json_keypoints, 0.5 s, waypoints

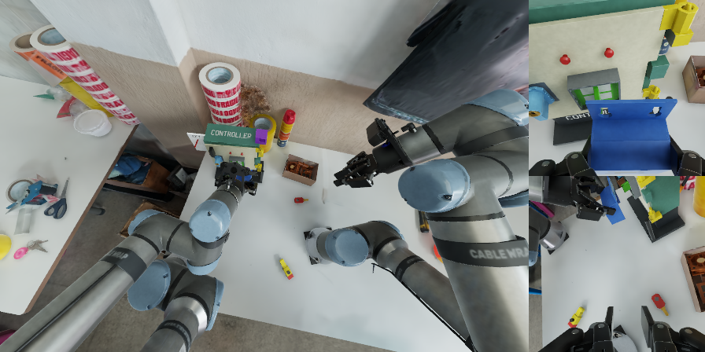R 203 -281 327, -3 55 -84, 76 -53 -37, 33. L 297 17 185, 59 -23 -77, -38 -93 -1, 72. Camera 69 6 762, 37 -13 -92, -15 -99 7
{"right": {"points": [206.1, -346.8, 427.6, 182.6, -267.2, 337.1, 222.8, -295.1, 317.5]}, "left": {"points": [226.2, 44.8, 278.0, 279.7, -25.6, 184.7, 314.6, 59.7, 185.9]}}

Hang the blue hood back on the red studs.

{"right": {"points": [206.0, -346.9, 427.6, 182.4, -267.1, 337.2, 223.0, -295.2, 317.4]}, "left": {"points": [234.3, 62.5, 293.2, 305.4, 17.7, 203.5, 317.6, 68.8, 203.2]}}
